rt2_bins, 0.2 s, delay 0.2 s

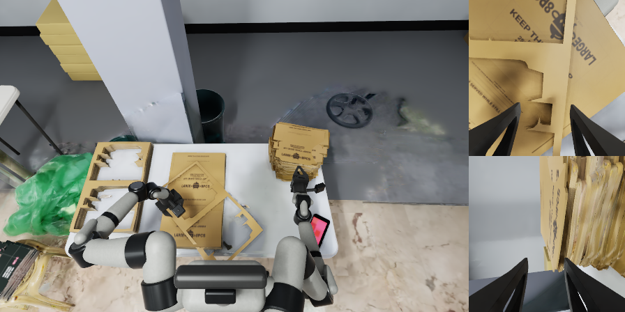R 526 -322 162, 98 -9 -16, -16 2 -99, 40. L 358 241 106, -20 -22 -95, -70 72 -2, 55. Camera -81 -35 1260, 53 1 -85, -1 -100 -1

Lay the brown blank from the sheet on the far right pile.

0 128 128 128 128 128 128 142 127 129 125 132 127 124 97
